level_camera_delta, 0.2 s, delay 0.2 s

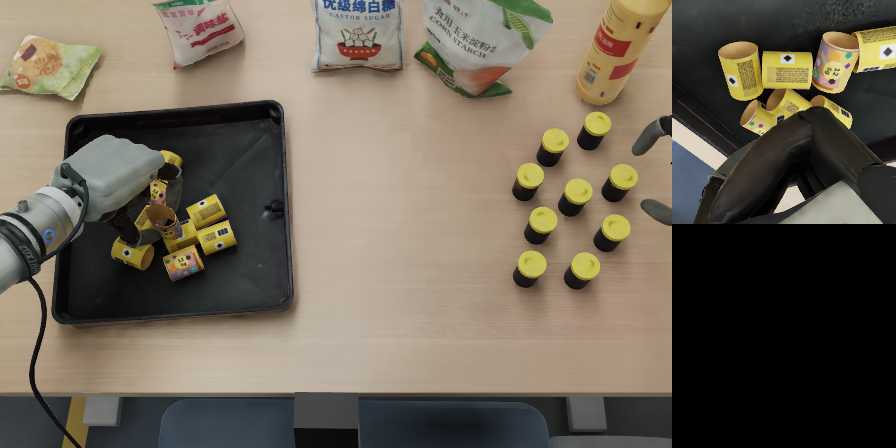R 284 678 335, -72 67 20, -15 -43 89, 44, tips -21 90 126, -35 126 145, -32 75 86, -48 77 74, -62 75 62. L -221 790 344, 37 91 -18, 43 0 90, 27, tips 2 94 119, 20 121 143, 21 76 82, 37 80 72, 54 79 61. Camera 867, -3 92 39, 100 3 0

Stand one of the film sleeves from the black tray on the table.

R469533487491490496499 L562492474500507498498
